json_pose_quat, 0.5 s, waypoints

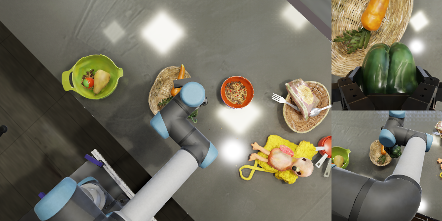R 510 116 120, 0 0 -100, 79 -61 0, 70. Camera 333 63 1367, 9 8 -99, 69 -72 0
{"arm": {"position": [0.510, 0.116, 0.120], "rotation": [0.002, 0.897, 0.442, 0.002], "gripper": 0.070}}

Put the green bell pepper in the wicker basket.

{"arm": {"position": [0.504, 0.232, 0.130], "rotation": [0.001, 0.957, 0.290, -0.001], "gripper": 0.031}}
